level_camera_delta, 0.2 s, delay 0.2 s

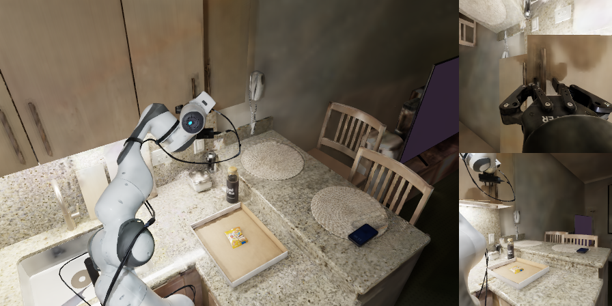R -147 639 1229, -9 33 94, -100 -2 -9, 44. Camera 1354, 0 58 82, 100 0 0

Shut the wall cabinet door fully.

R494489566502486498499
